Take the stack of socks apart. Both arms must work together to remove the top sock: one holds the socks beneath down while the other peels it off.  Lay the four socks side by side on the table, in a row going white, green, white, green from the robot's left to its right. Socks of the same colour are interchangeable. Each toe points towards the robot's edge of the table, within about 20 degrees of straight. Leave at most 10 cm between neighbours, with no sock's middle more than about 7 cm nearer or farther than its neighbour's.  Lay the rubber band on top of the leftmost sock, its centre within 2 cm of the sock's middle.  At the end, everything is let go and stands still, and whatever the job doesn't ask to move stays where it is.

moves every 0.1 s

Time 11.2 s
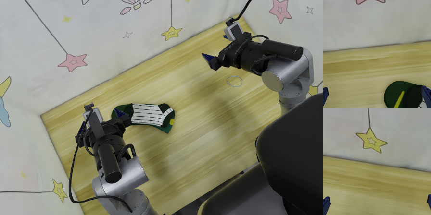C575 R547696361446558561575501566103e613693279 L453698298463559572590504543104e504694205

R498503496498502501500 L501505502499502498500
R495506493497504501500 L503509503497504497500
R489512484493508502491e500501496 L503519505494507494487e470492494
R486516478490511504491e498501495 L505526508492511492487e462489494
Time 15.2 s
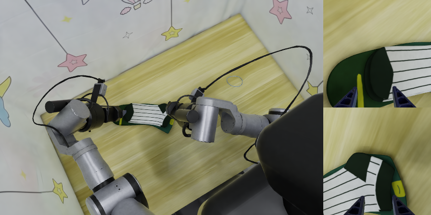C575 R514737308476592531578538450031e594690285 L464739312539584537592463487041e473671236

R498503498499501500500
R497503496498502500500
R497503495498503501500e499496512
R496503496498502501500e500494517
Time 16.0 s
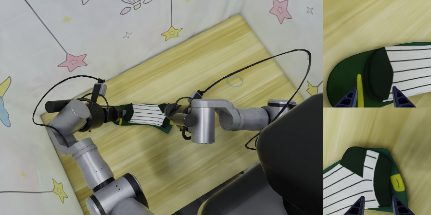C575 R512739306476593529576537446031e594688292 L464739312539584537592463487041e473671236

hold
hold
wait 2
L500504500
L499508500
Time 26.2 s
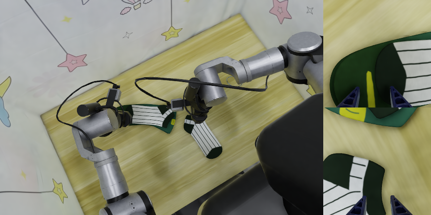C575 R536748310490599490496510599027e600657329 L465746310515591538598492482035e480681226

R501484502 L510486505503514506500
R503484504502505500500 L512491503502517507500
R506485505503509501500 L512492503502518507500
R511491507503513501500 L513492503503518507500
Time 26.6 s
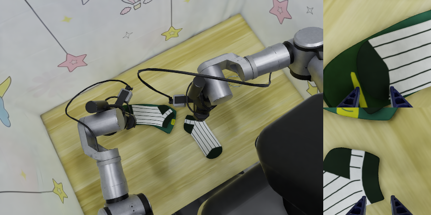C575 R537742312489599493506507600028e603654330 L470745308515593534591500459035e479681225

R514497508503516501500 L513492504503517508500
R516500508504517501500 L514493503503517508500
R516500509504517501500 L513492503503518507500
R516500508504517501500 L513493502502518507500
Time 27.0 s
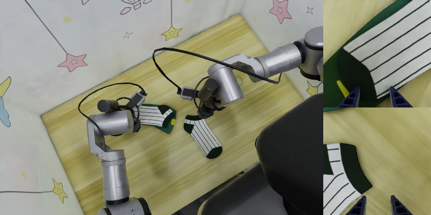C575 R543742316486599502531502595028e610655330 L475745306513594531578509438035e478681223

R516500509504518502500e519507496 L514492503502518507500
R515499508504518502500e519508495 L514492504503518507500
R516500508504518501500 L513492504503518507500e488491498
R515500508504517501500 L514492503503518507496e485489499
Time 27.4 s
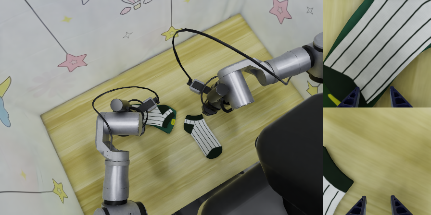C575 R549741320486598513555497583028e617657329 L480745304511596527559516420035e476680222

R516500508504517501500 L514492504503518508500
R516500508504518501500 L515492504503518507500
R516500508504518501500 L515492504502518507500
R516500509504517501500 L514492503502518507500e484484505
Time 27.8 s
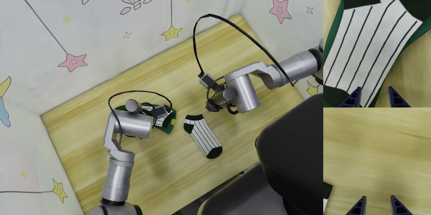C575 R555742323489597521573494568028e621658327 L484744302508597525538520410032e473678222

R516499509504517502500 L516492504503519507500e481481505
R516500509504518502500 L514493503503519507500
R516500509504518501500e510508492 L518493503503519506500
R516500509504518501500 L516493503502517506500e489486509
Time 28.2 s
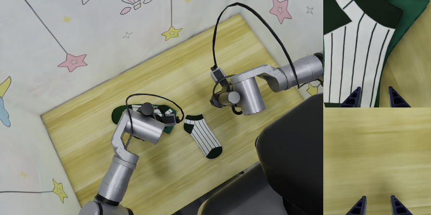C575 R563741328494595530590492544028e626660325 L489744300504597523509523403032e468672223

R515500507504518501500 L516493503502517506500e487482511
R516500508504517501500 L512492505503513504500
R515500508504517502500 L511494505502509502500
R516500509504518501500 L507494506502505501500e492486508
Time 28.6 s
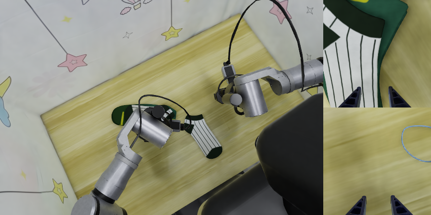C575 R569741331500593537598492519028e629662322 L492744299501597522493522403032e465668226

R516500509504518501500 L506494507502502500500e490483509
R515500509504518501500 L504494507502502499500
R516500508504518501500 L505494506502502499500
R515500509504518502500e502498500 L504495505
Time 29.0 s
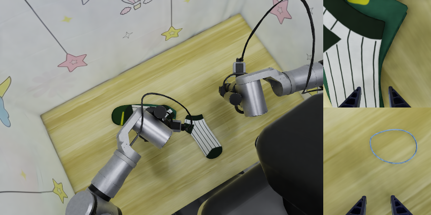C575 R575741335509591541599494492028e631664320 L492743300501597523492523403032e463664228

R516500509504518501500e502497501 L504495506e492483508
R516500510504517501500 L504496505e490480509
R513500508504515501500 L500497502
R510500505503511500500 L502500499
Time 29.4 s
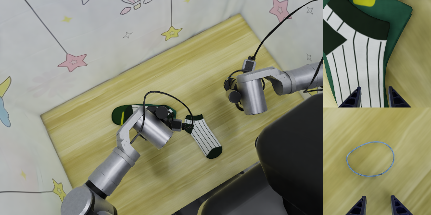C575 R581741338517589543596496471028e632664320 L493742301501597524491524403032e461661230

R507500504502509500500e499495504
R507500504502508501500e499492506 Le493483508
R507500506502506501500 Le493481509
R506500504501506500500
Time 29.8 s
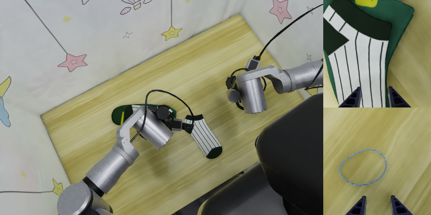C575 R584741339521588543591498459028e631662321 L493742301502597524491524403032e460657232

R505500503501505500500
R505500503502505500500
R505500503502506500500e498492506 Le496487506
R503500501501504500500e497492507 Le496488506
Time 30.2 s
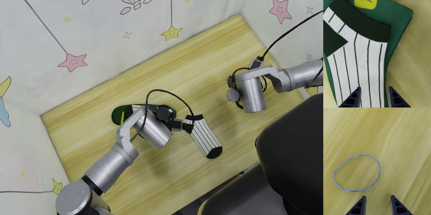C575 R585741340524587543588499453028e631662322 L493742301502597524491524403032e459655232

R501499503
hold
hold
hold
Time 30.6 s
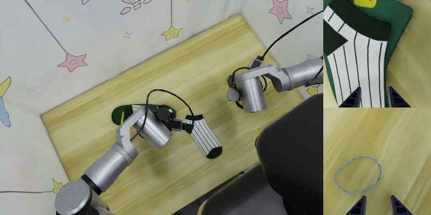C575 R586741340524587544588499452028e631661323 L493742301502597524491524403032e459654233

hold
hold
hold
hold
L502504500
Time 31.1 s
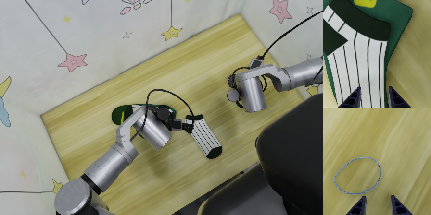C575 R586741341524587544588499452028e631661323 L493742301502597524491524403032e459654233

L503509499500499500500
L503514498
L501516498
L500511499500499500495e501499504
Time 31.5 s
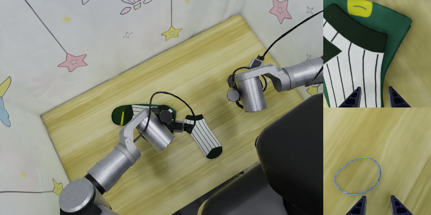C575 R586741341524587544588499452028e631661323 L495747300502597525492525403031e460656233

L499507499500499500495e499495504
L496502500500500501477
L496502500500500501479
L497501501500499500488
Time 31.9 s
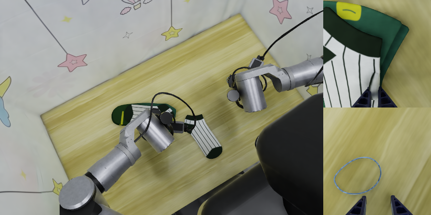C575 R586741341524587544588499452028e631661323 L495748300502597525492525403010e460655234

L497501501
L497501501
L497500501
L498500501500500500491
